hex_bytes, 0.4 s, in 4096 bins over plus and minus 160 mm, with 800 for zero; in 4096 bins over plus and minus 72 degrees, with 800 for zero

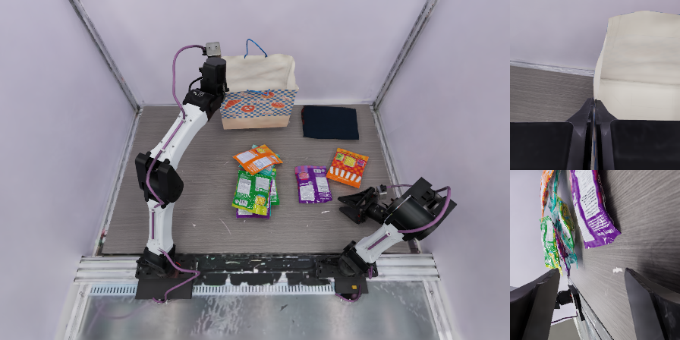R 311 924 383, -65 34 68, 28 94 -20, 65. L -152 656 747, -15 30 94, 99 1 15, 2. Camera 972, -2 87 50, 100 2 0

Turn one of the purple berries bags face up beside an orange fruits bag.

8037F280380D8047F64327FE8057FE7FA7FE805FFF
